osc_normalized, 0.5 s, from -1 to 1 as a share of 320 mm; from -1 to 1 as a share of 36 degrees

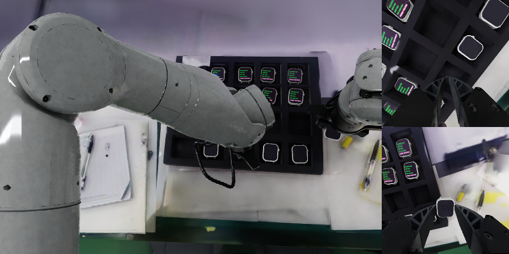R 330 -218 79, 0 0 -100, -27 -96 0, 37. L 301 -4 33, -1 0 -100, -87 -50 0, 17. Camera 137 -2 846, 26 14 -96, 3 -99 -14

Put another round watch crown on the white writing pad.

[0.000, 0.000, 0.000, 0.000, 0.000, 0.000, 0.34, 0.000, 0.001, -0.023, 0.000, 0.000, 0.000, 0.62]
